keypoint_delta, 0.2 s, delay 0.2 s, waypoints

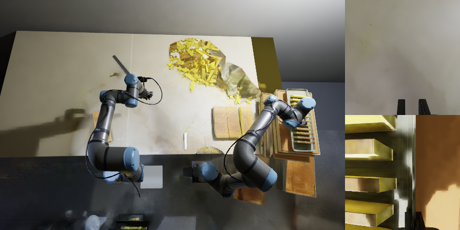R 882 1250 364, 28 96 -1, -96 28 7, 5. L -107 1362 532, 28 96 1, 96 -28 1, 17. Camera 1566, 5 96 28, 100 -6 0

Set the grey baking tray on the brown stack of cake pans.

R503503499497501500506498499 L500501499497501502505498501
